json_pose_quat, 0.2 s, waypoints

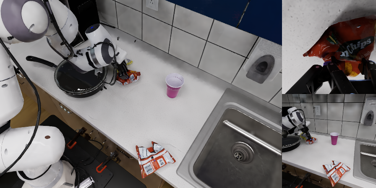R 585 91 39, 25 -29 -93, 76 65 0, 40. Camera 38 -383 887, 47 33 -82, 58 -82 0
{"arm": {"position": [0.585, 0.091, 0.039], "rotation": [0.176, 0.409, 0.892, -0.080], "gripper": 0.040}}

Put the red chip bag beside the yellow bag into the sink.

{"arm": {"position": [0.581, 0.091, 0.060], "rotation": [0.174, 0.407, 0.893, -0.082], "gripper": 0.000}}
